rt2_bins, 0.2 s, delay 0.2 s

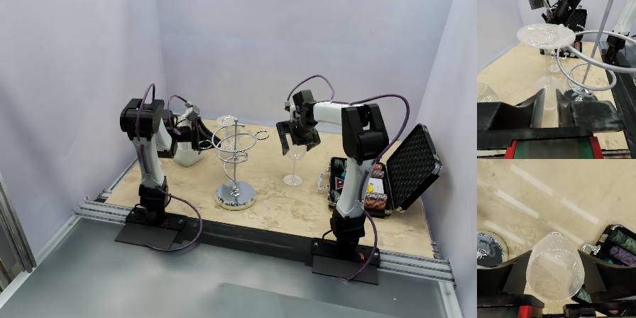R 337 -109 142, 54 30 -79, 49 -87 1, 88. L 271 168 175, 27 -96 2, -96 -27 0, 23. Camera -829 -173 859, 81 19 -55, 23 -97 0

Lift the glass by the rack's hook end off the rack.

0 121 124 138 127 130 128 0 127 121 130 128 126 125 191
